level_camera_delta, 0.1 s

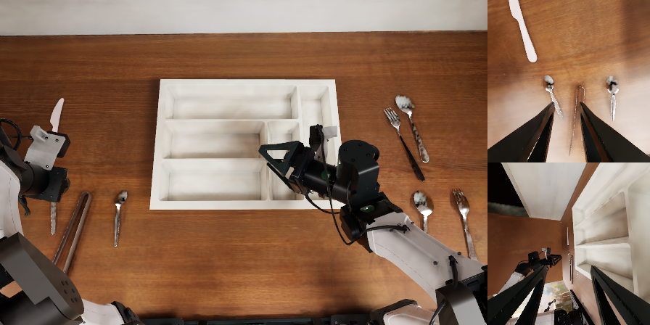R 57 721 297, -83 29 48, 31 95 -4, 63. L -383 789 264, 1 97 25, 98 4 -20, 37. Camera 886, 1 93 37, 100 -1 0

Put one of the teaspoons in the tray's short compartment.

R493509466492482525506 L461522476508470494499
